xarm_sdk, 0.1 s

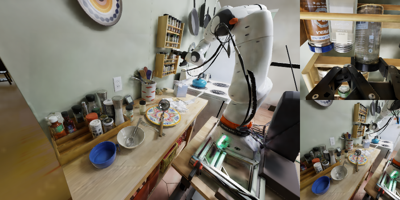R 698 -361 455, 96 10 25, -9 100 -3, 49. Camera 7 633 457, 63 -63 -45, -69 -73 5
arm.set_servo_cartesian([697.8, -361.3, 455.3, -5.7, 75.4, -0.2])
arm.set_gripper_position(470)

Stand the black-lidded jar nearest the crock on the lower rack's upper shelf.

arm.set_servo_cartesian([707.8, -358.7, 443.5, -4.0, 81.5, 2.0])
arm.set_gripper_position(89)
